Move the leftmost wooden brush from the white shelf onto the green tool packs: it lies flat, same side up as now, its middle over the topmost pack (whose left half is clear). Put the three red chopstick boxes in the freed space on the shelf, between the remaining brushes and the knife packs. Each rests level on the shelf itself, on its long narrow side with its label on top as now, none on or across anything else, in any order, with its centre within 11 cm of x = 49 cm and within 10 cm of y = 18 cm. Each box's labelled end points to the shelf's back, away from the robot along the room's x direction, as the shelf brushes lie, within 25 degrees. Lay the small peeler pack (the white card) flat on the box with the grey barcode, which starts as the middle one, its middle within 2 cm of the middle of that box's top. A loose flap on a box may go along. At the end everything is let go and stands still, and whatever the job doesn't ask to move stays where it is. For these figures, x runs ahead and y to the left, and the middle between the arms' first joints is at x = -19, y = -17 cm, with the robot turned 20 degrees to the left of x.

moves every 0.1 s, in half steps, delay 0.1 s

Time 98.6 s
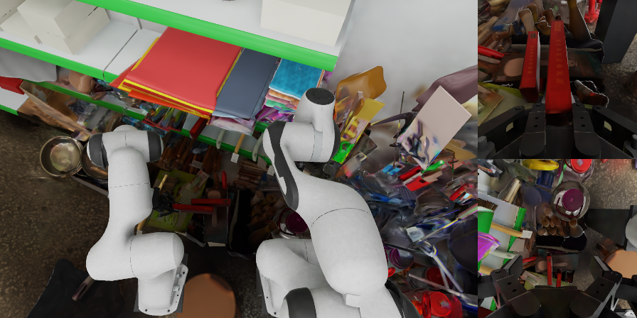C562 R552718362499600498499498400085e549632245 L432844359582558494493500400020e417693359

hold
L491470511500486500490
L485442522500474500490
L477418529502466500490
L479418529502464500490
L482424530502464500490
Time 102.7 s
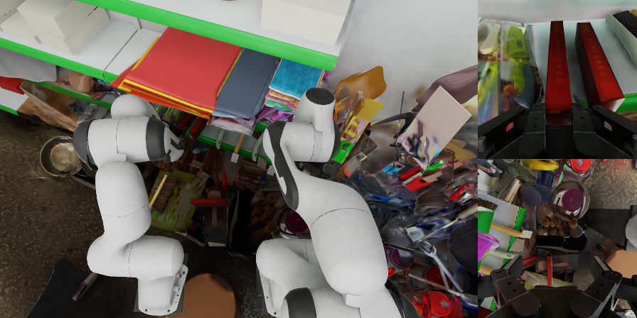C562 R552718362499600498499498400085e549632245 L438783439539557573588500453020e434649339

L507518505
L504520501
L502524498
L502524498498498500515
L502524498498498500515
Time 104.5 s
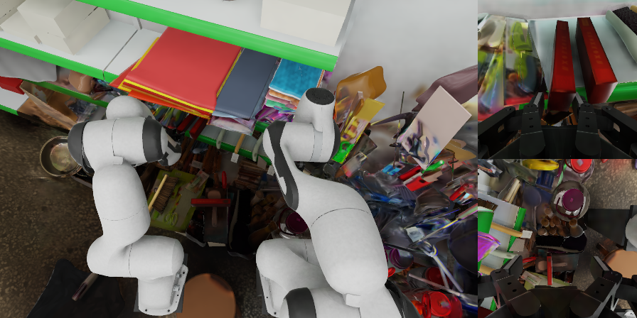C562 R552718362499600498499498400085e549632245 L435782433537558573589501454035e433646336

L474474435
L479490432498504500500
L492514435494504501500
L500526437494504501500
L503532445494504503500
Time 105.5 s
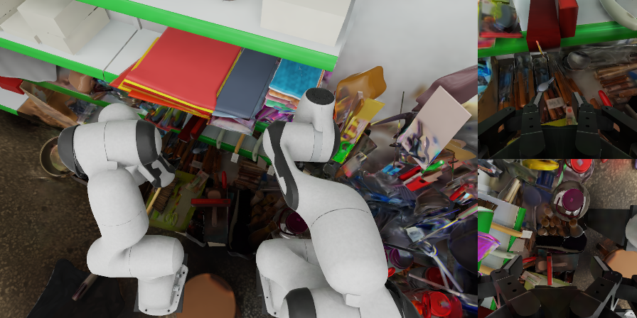C562 R552718362499600498499498400085e549632245 L432794404538567563586500448035e431644334

L517566488489506509500
L516566496489506509500
L516568502487506510500
L516568502487506508500
L514568500487506508500
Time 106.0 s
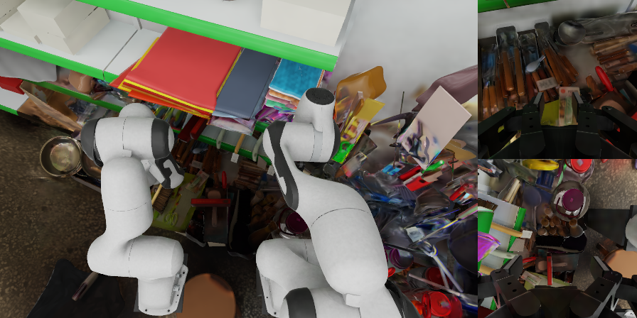C562 R552718362499600498499498400085e549632245 L436812401536577553582501443035e436655345

L514568502487506510500
L514568502487506510505
L519566504487504510505
L514562502489504507500
L508540503493504505500
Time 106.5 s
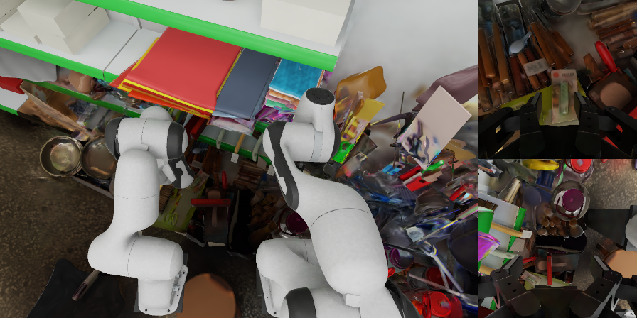C562 R552718362499600498499498400085e549632245 L441830400531586541579501438040e441669353

L506530503494502503500
L504526501495502505500
L508532501495504505500
L508528501494504503500
L504518503
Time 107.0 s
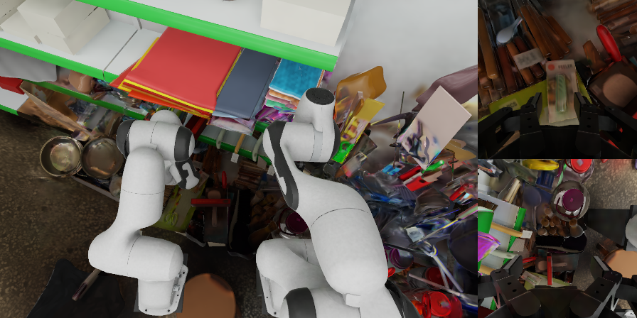C562 R552718362499600498499498400085e549632245 L443839400529589536577501436040e445677357

L500512504496500502500
L502514500e512514502
L504514501496502502500
L504514501
L502512502
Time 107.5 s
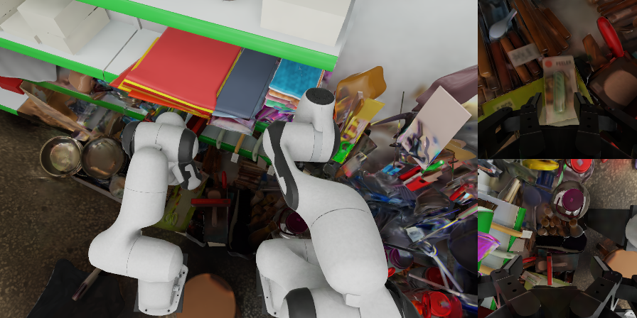C562 R552718362499600498499498400085e549632245 L444843400528590533576500435040e447681358

L500506502
hold
hold
hold
hold
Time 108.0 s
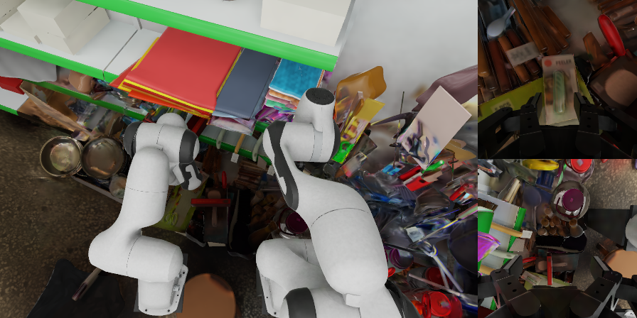C562 R552718362499600498499498400085e549632245 L444844400527591532576500435040e447682358

L507526509
L514552518
L517572520498500500500
L514568516
L508544513
L503530510
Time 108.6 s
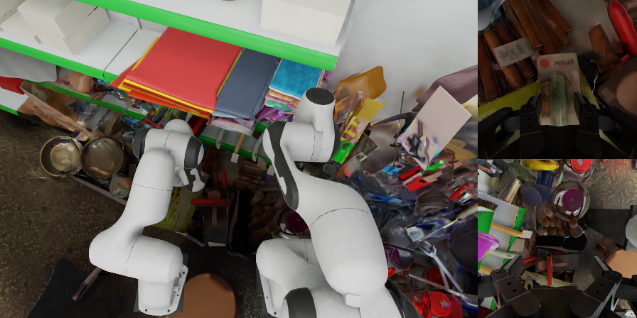C562 R552718362499600498499498400085e549632245 L447857403528591532576500435040e450695360

L500516504500498502460
L500506502500498502460
L500500500500500500463
L500498500500500500473
L498498500500500500482
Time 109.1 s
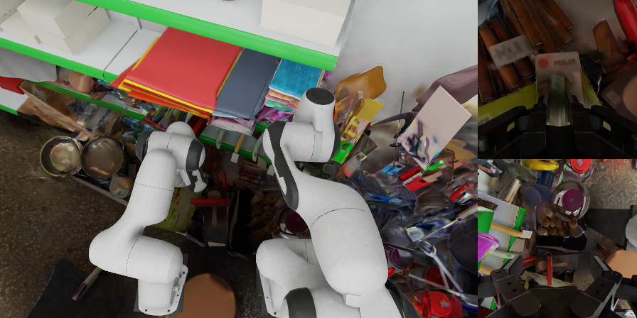C562 R552718362499600498499498400085e549632245 L447860404527591532576500436018e450698361

L500498500500500500483
L502466500500502500483
L502434498500504500483
L509428493500518500490
L514450486498530500490
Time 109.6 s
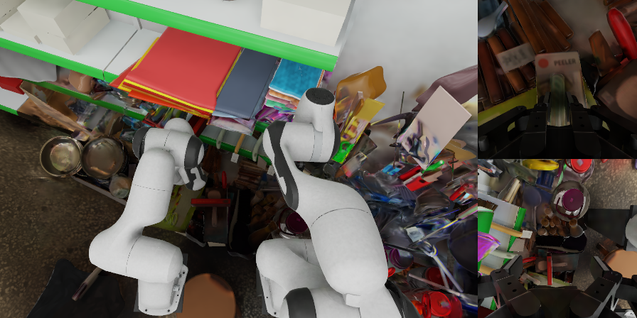C562 R552718362499600498499498400085e549632245 L448852405528591532574501433017e450692360

L516482482498534498490
L516488484498534498490
L517488488500534498490e509486495
L517488488500534500490
L516492486500536500490
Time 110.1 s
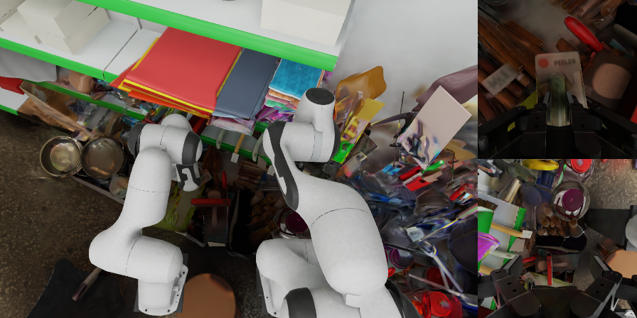C562 R552718362499600498499498400085e549632245 L452846401537591521549500413017e450684358

L516494486498534500490
L513492488498534498490
L513492488500534500490
L507496491500520500490
L507496493500516500490
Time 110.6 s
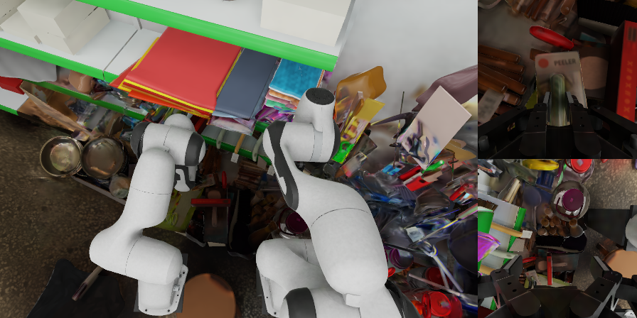C562 R552718362499600498499498400085e549632245 L456844398541591508519500402017e452683357

L509496491500522500490
L509494493498522500490
L509496493498522500490
L509496491500522500490
L509496493500522500490
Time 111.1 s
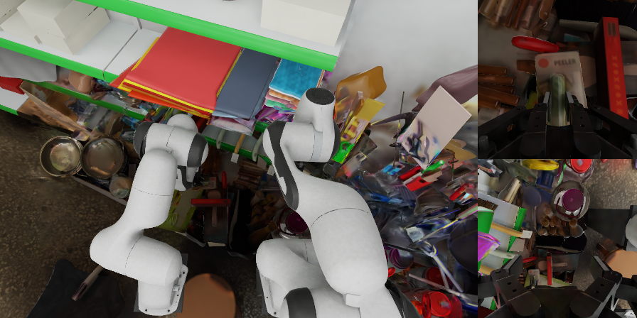C562 R552718362499600498499498400085e549632245 L459844395542591500500500400017e455682357

L505496495500512500490
hold
hold
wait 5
L511498474
L524498447
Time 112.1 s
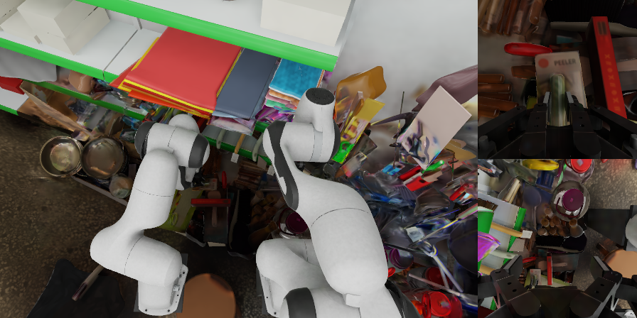C562 R552718362499600498499498400085e549632245 L460843394542591497492500400017e456682356

L519498455
L517498460500502502490
L519496461
L521498445
L516498464500502502490
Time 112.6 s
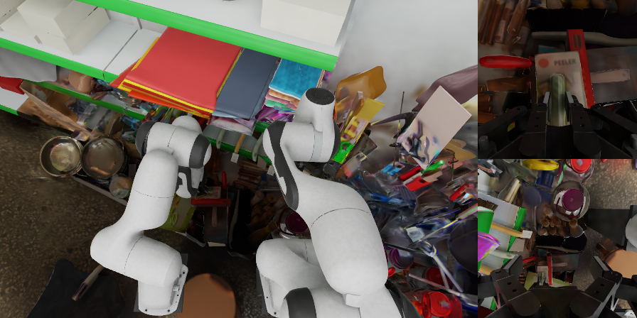C562 R552718362499600498499498400085e549632245 L465843381542590496491499400017e458679355

L510506481
L508514483
L507520479
L506518485
L505512491
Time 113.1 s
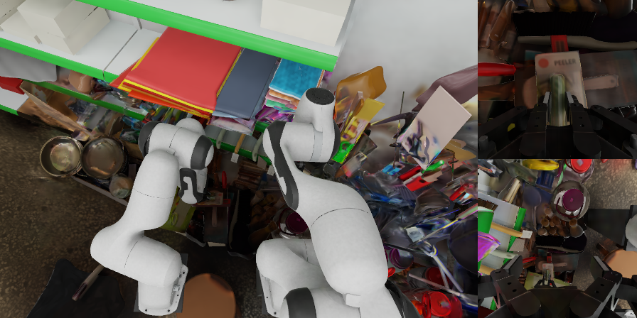C562 R552718362499600498499498400085e549632245 L468845375542591496491499400017e459679354

L505510491
L505512489
L503512490
L501510496
L500510500
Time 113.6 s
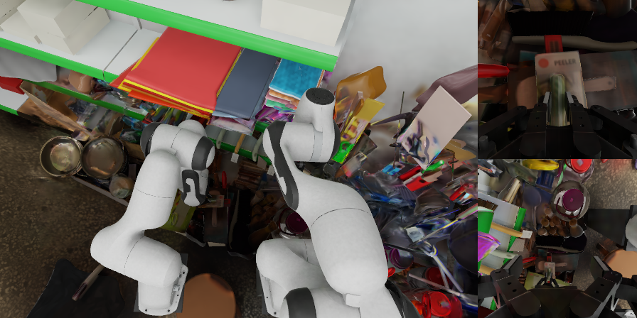C562 R552718362499600498499498400085e549632245 L469847373542591496491500400017e460681355

L500508502500502502521
L500506500500502502521
L500502500500500500521
L500502500500500500512
hold
